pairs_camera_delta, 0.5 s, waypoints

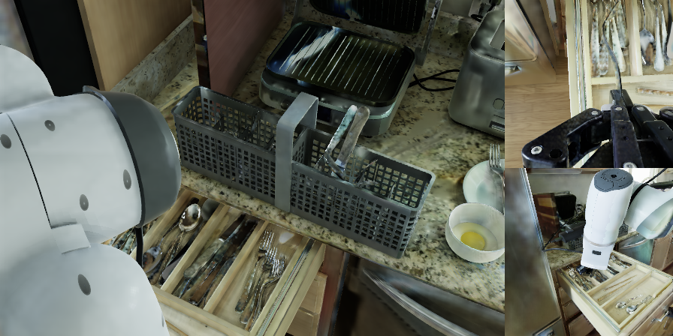R -338 112 1027, 31 36 88, 85 32 -42, 3. Camera 871, 0 -68 -74

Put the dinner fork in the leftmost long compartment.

position x=+55 y=+17 z=+79 rotation rx=+6.4 ry=-3.7 rz=-13.4 grip=-3
